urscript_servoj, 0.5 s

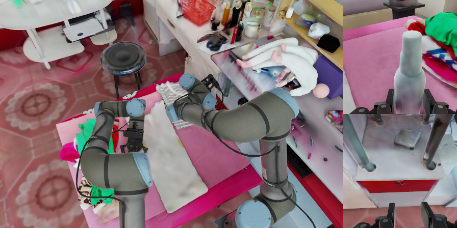R joints -84 -117 -102 -54 53 97, 611 -533 325, 0 -63 -78, -100 -1 0, 37. L joints -112 -151 -51 -128 97 185, 479 4 259, -74 46 -48, 53 85 0, 40. Camera -106 75 1469, 52 -25 -81, -44 -90 0
servoj([-1.4599, -2.0440, -1.7859, -0.9482, 0.9214, 1.6950]) # right
rq_move(148) # right
servoj([-1.9612, -2.6307, -0.8869, -2.2356, 1.7014, 3.2275]) # left
rq_move(139) # left

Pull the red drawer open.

servoj([-1.6294, -2.2479, -1.7635, -0.6529, 1.0570, 1.4919]) # right
rq_move(151) # right
servoj([-1.9642, -2.7005, -0.6328, -2.3976, 1.6854, 3.2218]) # left
rq_move(95) # left
